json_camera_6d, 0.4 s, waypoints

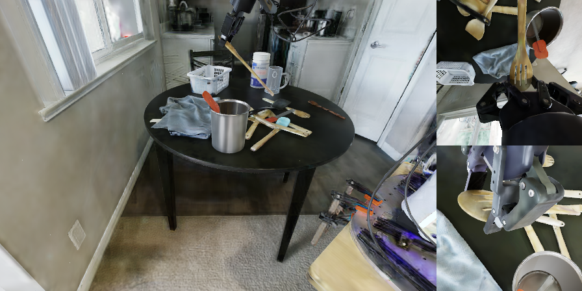R 24 -365 753, -40 69 60, -35 48 -80, 58. Camera 456, 2 -83 -55
{"arm": {"position": [0.024, -0.365, 0.753], "rotation": [0.844, 0.534, -0.051, -0.354, 0.482, -0.802], "gripper": 0.058}}

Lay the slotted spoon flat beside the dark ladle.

{"arm": {"position": [0.149, -0.342, 0.856], "rotation": [0.825, 0.492, -0.278, -0.508, 0.432, -0.745], "gripper": 0.018}}
